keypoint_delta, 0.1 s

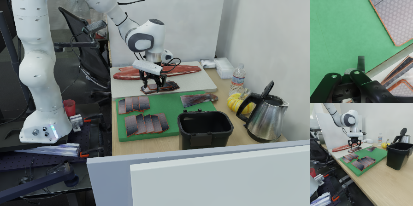R -14 666 1075, -7 100 1, -90 -7 44, 66. Camera 741, 0 57 82, 100 0 0

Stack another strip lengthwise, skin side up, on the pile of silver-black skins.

R493499481498500513497498485
